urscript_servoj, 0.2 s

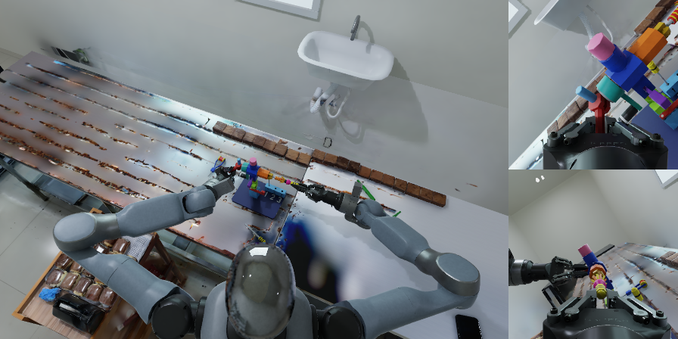R joints -139 -21 85 97 113 2 -46, 514 -117 204, 35 93 -4, 78 -32 -54, 14. L joints 127 30 -95 -123 -72 41 -22, 576 125 193, 81 -25 -52, -57 -51 -64, 14. Camera -125 12 1229, 56 2 -83, 7 -100 2
servoj([-2.4314, -0.3669, 1.4861, 1.6980, 1.9676, 0.0318, -0.8104]) # right
rq_move(221) # right
servoj([2.2240, 0.5314, -1.6640, -2.1523, -1.2609, 0.7088, -0.3927]) # left
rq_move(221) # left

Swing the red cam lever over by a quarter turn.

servoj([-2.4307, -0.3753, 1.4872, 1.6979, 1.9683, 0.0304, -0.8023]) # right
rq_move(255) # right
servoj([2.1527, 0.6491, -1.6026, -2.1828, -1.5546, 0.7262, -0.6948]) # left
rq_move(255) # left
